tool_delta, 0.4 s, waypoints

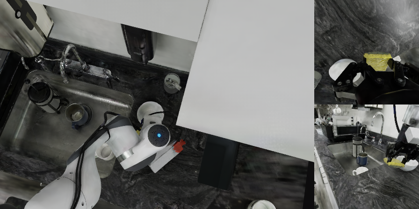R -55 1199 196, -17 98 8, -76 -8 -64, 62. Camera 1283, 0 96 29, 100 0 0

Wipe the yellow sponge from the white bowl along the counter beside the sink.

R517525533497476466460
